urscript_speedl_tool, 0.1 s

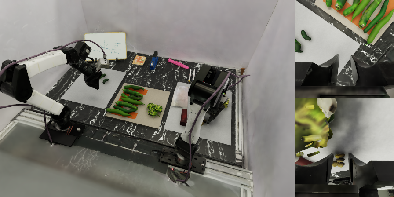R 296 812 622, 4 100 4, 73 -1 -68, 39. L -276 699 773, 55 82 17, 30 0 -96, 28. Camera 829, -1 72 69, 100 1 0

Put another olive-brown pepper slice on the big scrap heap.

speedl(in_tool([-0.003, 0.002, 0.000, 0.00, 0.00, 0.00]), a=5) # right
rq_move(156) # right
speedl(in_tool([0.000, 0.000, 0.000, 0.00, 0.00, 0.00]), a=5) # left
rq_move(174) # left
